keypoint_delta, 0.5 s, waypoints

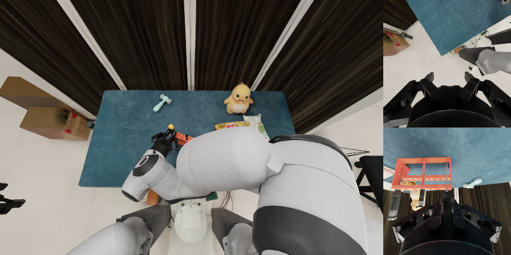R -99 684 264, 31 45 84, -94 -1 35, 21. L -552 508 -6, 3 100 -2, 86 -3 -50, 85. Camera 830, 0 92 39, 100 0 0

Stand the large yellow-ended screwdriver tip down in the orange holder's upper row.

R499516501482500506520500492 L500500500504500497496500502
